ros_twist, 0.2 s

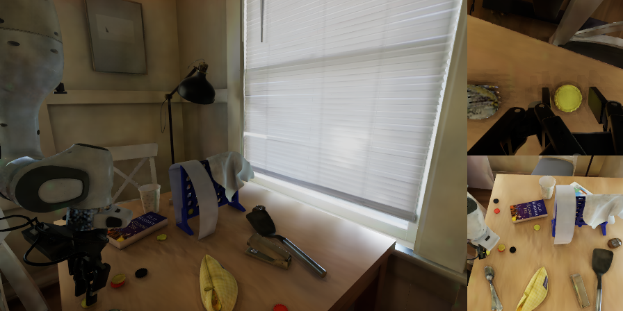R 260 45 28, -18 -4 -98, -22 97 0, 45. Camera 181 -517 461, 69 69 -23, 70 -71 -1

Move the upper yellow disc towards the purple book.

twist: {linear: {x: -0.001, y: -0.001, z: -0.014}, angular: {x: 0.00, y: 0.00, z: 0.00}}
gripper: {position: 0.045}
